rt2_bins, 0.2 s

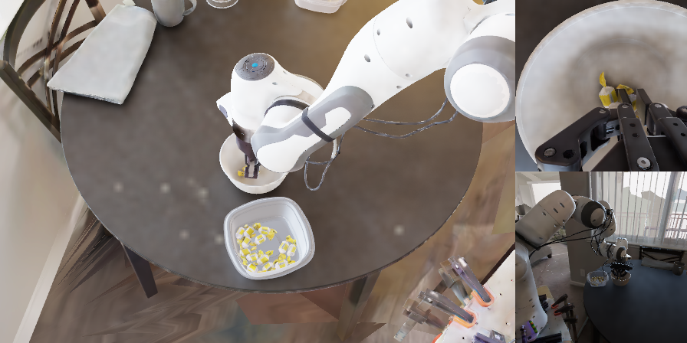R 645 128 34, 0 0 -100, -64 77 0, 13. Camera 163 580 1082, 38 -37 -85, -69 -72 0

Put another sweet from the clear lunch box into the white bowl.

0 128 128 128 128 128 128 255
